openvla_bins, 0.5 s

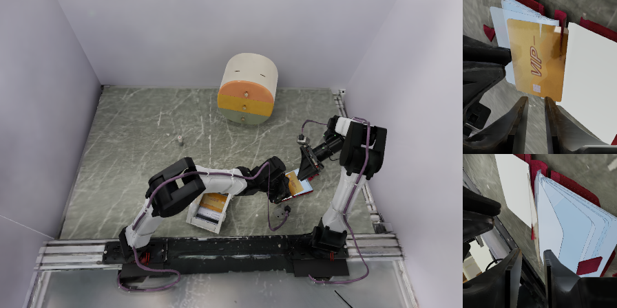R 262 84 1003, -77 54 34, 54 26 80, 22. L 201 104 978, 72 25 64, -65 56 51, 13. Camera 938, 4 -51 -86

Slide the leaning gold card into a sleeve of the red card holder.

128 129 128 128 128 128 58 128 129 128 128 129 128 35
